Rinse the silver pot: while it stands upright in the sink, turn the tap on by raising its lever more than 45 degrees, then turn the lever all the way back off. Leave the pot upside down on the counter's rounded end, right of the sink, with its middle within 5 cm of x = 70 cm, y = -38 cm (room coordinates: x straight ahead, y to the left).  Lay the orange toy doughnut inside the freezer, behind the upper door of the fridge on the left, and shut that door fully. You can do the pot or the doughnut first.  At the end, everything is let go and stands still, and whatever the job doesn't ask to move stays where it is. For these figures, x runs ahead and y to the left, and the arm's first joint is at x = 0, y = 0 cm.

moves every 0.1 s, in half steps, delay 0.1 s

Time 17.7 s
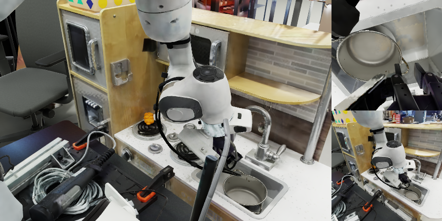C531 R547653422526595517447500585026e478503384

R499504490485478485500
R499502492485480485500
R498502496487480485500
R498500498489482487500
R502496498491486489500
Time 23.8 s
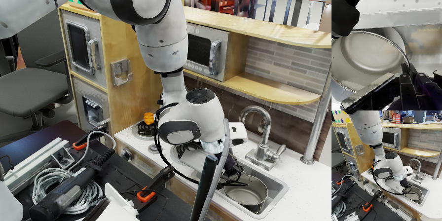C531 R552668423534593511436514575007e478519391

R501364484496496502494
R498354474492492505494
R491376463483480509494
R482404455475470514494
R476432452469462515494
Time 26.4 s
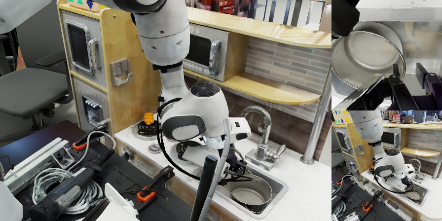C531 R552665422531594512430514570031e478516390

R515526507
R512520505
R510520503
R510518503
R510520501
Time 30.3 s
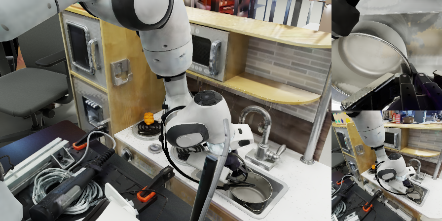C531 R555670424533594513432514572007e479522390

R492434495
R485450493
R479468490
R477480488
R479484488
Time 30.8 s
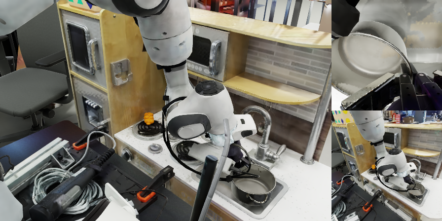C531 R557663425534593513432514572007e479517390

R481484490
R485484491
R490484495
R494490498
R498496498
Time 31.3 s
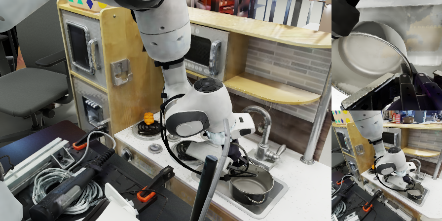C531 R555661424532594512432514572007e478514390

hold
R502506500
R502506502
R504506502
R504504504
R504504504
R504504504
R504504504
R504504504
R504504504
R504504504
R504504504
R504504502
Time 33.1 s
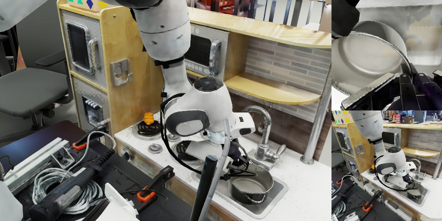C531 R554661424532594512432514572007e477513390

hold
R503456494
R507412489
R508390479496492500494
R500380470491484507494
R485398461483472511494
R476420454475460516494
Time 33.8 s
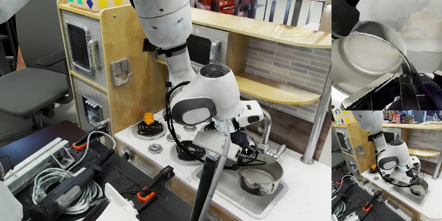C531 R560649423533593512431516570007e475506390

R472444450471452516494
R470460448467450515494
R472470448467448515494
R474474448467448513494
R476474450467448513494
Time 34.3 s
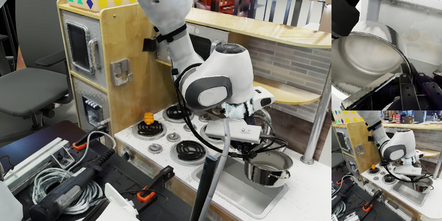C531 R560641416525597503414520547007e471497390

R478472450469448513494
R482472449469448513494
R486472447469448513494
R487472445467450513494
R491474445467450511494
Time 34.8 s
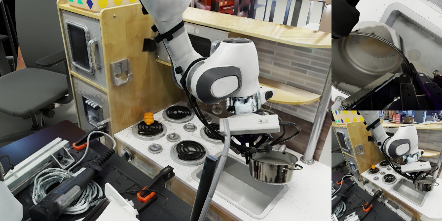C531 R560638409520598492404521516007e469495390

R494474446467448511494
R498476448467448509494
R502476446467450509494
R506478445466450507494
R507480443466450507494
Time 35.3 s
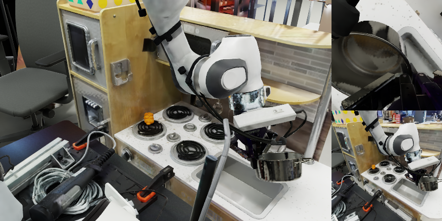C531 R561635401522595479403518483007e467494391

R509484441464450505494
R511490439462450505494
R513494437462452503494
R515498437460454501494
R519500438460454499494
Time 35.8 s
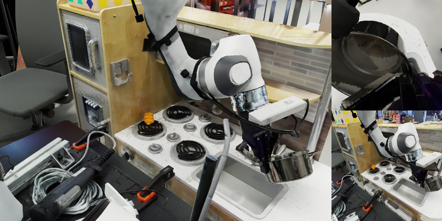C531 R566632392529590467412511454007e465495394

R523504440458456497494
R527506442457456493494
R529514443455462492494
R531520443453466490494
R532528449449476488494
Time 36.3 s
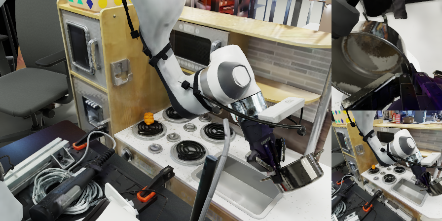C531 R571632382541578453426498433007e462503401

R535534457447484486494
R532544469449492486494
R528546476455498488494
R524544480463500491494
R522534480471500492494
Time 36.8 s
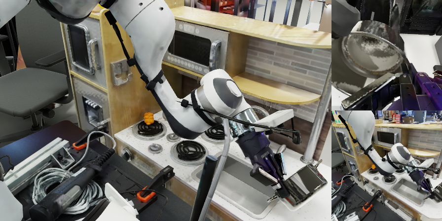C531 R574638377549561437430483430007e457520409

R520526480479500494494
R516520481488502495494
R512518481492502497494
R508514481494502498494
R505516482494502500494
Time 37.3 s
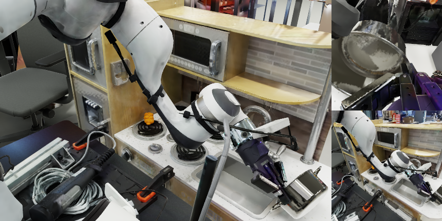C531 R576643377551553432430480431007e457530410

R504520480
R502518480
R502516480
R500512480
R500510480
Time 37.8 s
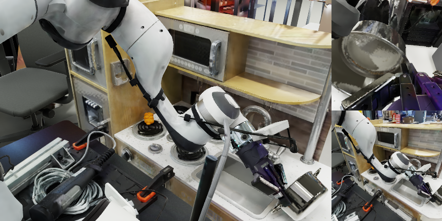C531 R577645377551552432431479431007e457532410

R498508480
R498508480
R499508484
R499506490
R498504496
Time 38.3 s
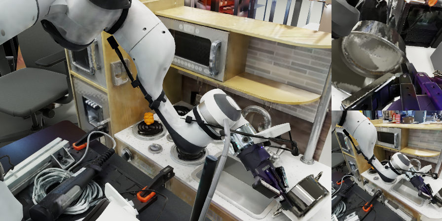C531 R577645375551551431430478432007e458533409

hold
R496498502
R496496502
R496496502
R496496500
R496496500
R496496500
R496498498
R496498498
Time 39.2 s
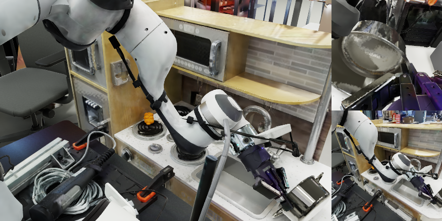C531 R578646375550552431430478433007e459532409

R496500496
R496500496
R496500496
hold
hold
hold
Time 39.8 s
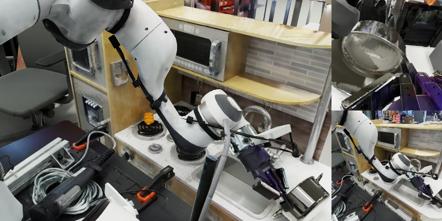C531 R577646374550552430429478433007e459532409

hold
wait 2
R500500502500500500525
R502500502500500500525
R502500500500500500524
R502500500500500500514
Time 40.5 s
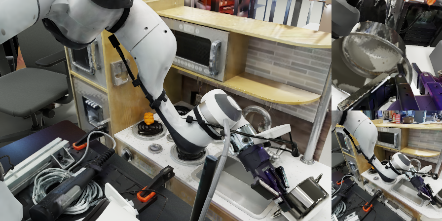C531 R577646375550552430429478433022e459532409

hold
hold
hold
hold
hold
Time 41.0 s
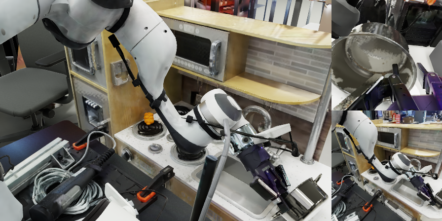C531 R577645375550552430429478433032e459531409

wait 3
R491490513
R482480526
R471470540
R462464547
R461452541508508501500
R466444531516514501500
R475450514530524504500
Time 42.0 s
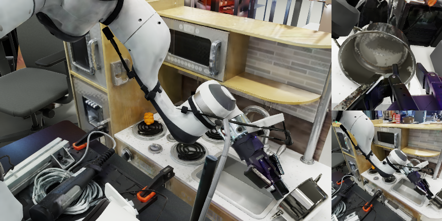C531 R574640382551552431430479432032e456527410

R480460504541532505500
R484474497547538506500
R488482497549538508500
R492486499551538510500
R494488500551536510500
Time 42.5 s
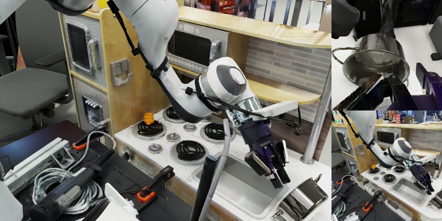C531 R573633382539566436418492443032e460514406

R494488502551536512500
R496488502551534512500
R498488502551534512500
R500488500551534512500
R502490500551534512500
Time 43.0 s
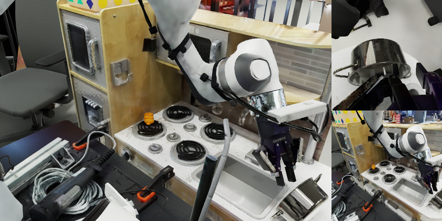C531 R574630381522584451408502462032e469502394

R502490500549534512500
R504490498547534512507
R506492498547534512507
R508492497547534514511
R512494497545534514506
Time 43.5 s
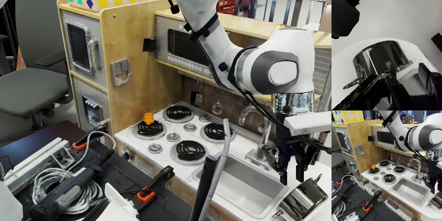C531 R576628379509596474401505484039e477495380

R514496497545534516510
R516498497543536517506
R518500497543536517511
R520502496543536517507
R520504496543536517511
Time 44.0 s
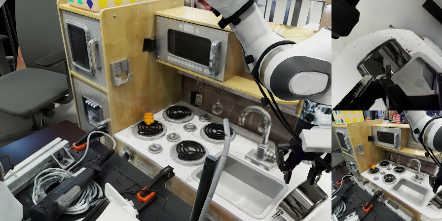C531 R578626377497600499400497507054e483493366

R520508496543538517506
R522512496542538517511
R524516496541538515506
R526522496539538515511
R526528496539540515506
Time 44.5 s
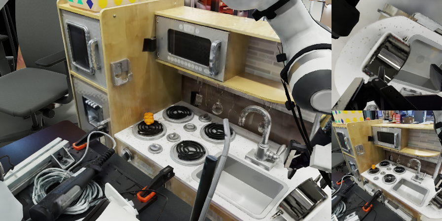C531 R580623375491596525406484529070e487494354

R526532496540540517511
R526532496540542517506
R526534496538544517509
R526536498536546517500
R524538498536548517507
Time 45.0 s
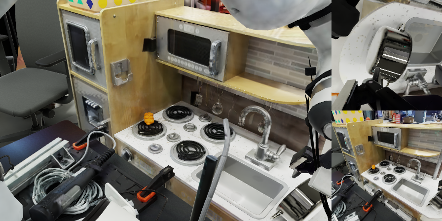C531 R583625373492587548417468545084e491498344

R522538498536548517500
R520538498531540515500
R516540499525534514500
R516540499521528512500
R514540503517526511500
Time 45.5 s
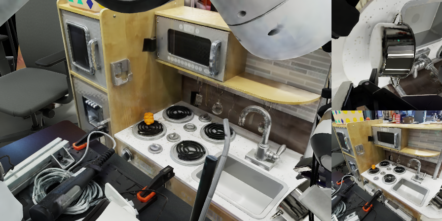C531 R585628372499577564431453555089e493503337

R514540501517524509500
R512536501513518507500
R512532497508514505500
R512528497504510504500
R512524497504510504500
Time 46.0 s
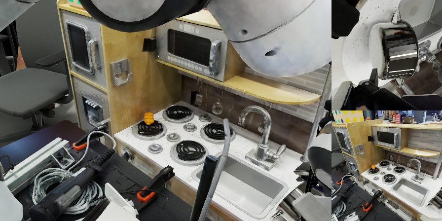C531 R585630373501573569437447557089e493506334

R512522497504508504500
R512524497502508504500
R508524495502506504500
R506520496
R504512498
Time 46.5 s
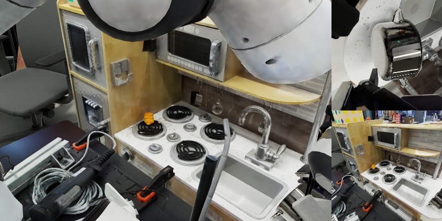C531 R586632373502572570440446558089e494508334

R504502498
R502496500
R500492500
R496494500
R494496500
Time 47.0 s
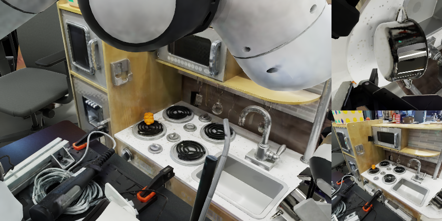C531 R588633372503571570440445559089e495510334

R492498499
R494498498
R494498498
R494498500
R494498500
R494498500
R496498500
R496498500
R496498498
R494498498
R496500498
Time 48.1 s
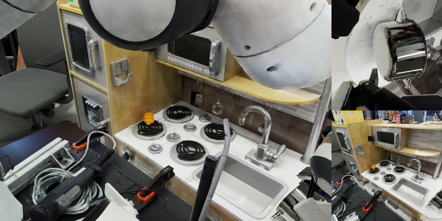C531 R587633373503571570440445558089e495509334

hold
hold
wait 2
R497514508
R493526517
R492532521
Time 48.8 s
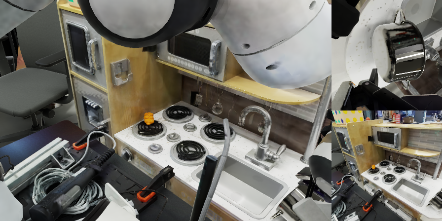C531 R586633373502571570441445558089e494509334

R496534524
R504534522
R510534521
R513528517
R515528515
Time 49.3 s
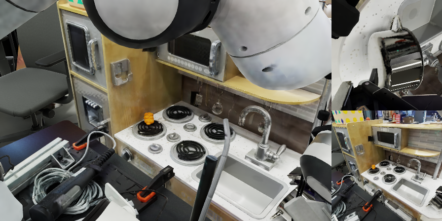C531 R583637376500572569441444558089e495510336

R517526517
R519528516
R522528518
R521524514
R523520512502504496500
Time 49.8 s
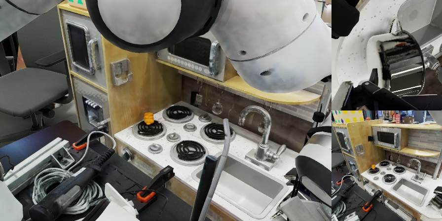C531 R582639378499572569441444558089e495511336

R525516508504504496500
R527514508504504496500
R527514506504504496500
R527514506504504496500
R523514506502504496500
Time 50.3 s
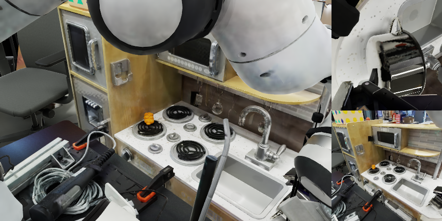C531 R583639378500572569441444558089e495512336

R516512505
R510508503
R506502500
R502496498
R500494496
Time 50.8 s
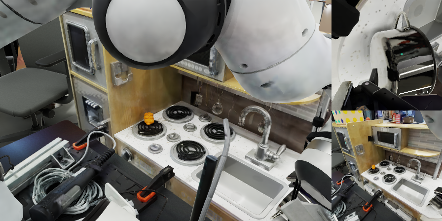C531 R585642379502572570441445559089e496515337

R498494498
R496496498
R494496500
R494496500
R494498500
R494498498
R494498498
R494498498
R494498498
R494498498
R496498498
R496496498
R498496500
